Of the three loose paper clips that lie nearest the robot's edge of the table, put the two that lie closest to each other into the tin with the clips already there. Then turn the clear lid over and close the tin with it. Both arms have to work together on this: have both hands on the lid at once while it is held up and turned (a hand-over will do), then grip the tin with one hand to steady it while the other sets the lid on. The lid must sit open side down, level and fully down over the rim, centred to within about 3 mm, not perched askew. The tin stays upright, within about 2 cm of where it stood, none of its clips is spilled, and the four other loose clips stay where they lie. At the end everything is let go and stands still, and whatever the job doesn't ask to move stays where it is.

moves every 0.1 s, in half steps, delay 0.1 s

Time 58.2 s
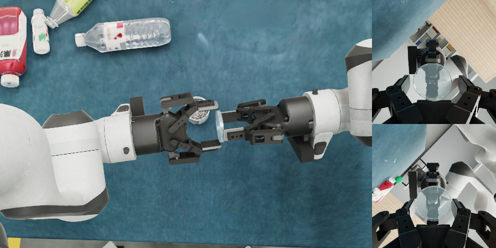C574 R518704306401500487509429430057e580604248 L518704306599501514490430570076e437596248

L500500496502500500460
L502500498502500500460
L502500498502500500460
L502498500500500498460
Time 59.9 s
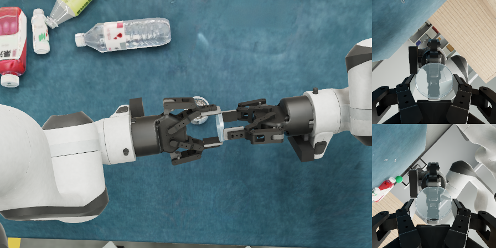C574 R518704306401500487509429430057e580604248 L518704306599501514490429570057e437596248

R500500498500498500528
R500500498500498500528
R502502498500498500521
R504502500500500500509 L498508502
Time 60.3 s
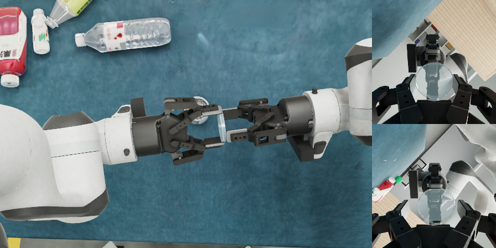C574 R518703306401500487509429430080e580604248 L518703305599499514489429570057e437596248

R504502500 L496510502
R504502500 L496510502
R504502500 L496510502
L496508502
L498506502
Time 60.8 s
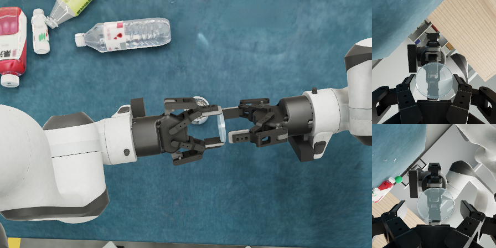C574 R518703306401500487509429430085e580604248 L518703305599499514490429570057e437596248

L498504502
hold
R526500503498500500500 L478502499500500504490
R552500507494502500500 L456504496498500508490
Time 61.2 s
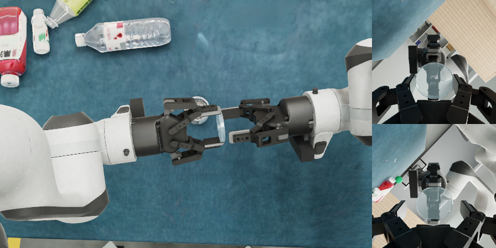C574 R518704306401500487509429430085e580604248 L518704306599500514490429570057e437596248

R563506513486506503500 L448510503495502520490
R565512517478510505500 L448514505492504532490
R545520514466514508500 L461512514488506545490
R523526513456516508500 L475508519487506549490
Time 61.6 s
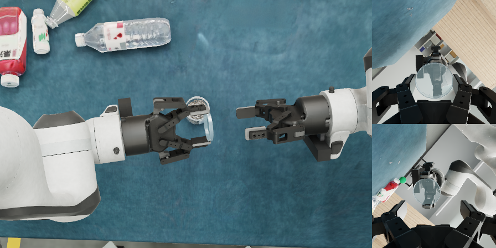C574 R527704307401501490506424435085e582605248 L511709307598511516496431572057e436595247

R505528512451518511500 L485504527485506553490
R495528514449522511500 L496506530485508553490
R489528519449526511500 L502510532485508553490
R487530519448530509500 L502514534485506553490
